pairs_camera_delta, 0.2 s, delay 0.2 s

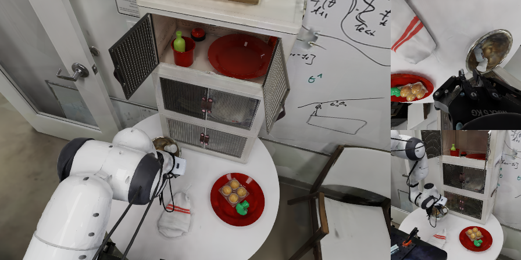R -103 165 1183, 12 19 97, -56 -80 22, 32. Camera 1224, 0 -54 -84

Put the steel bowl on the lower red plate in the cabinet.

position x=-6 y=+10 z=+30 rotation rx=+3.1 ry=-2.3 rz=+1.6 grip=-1
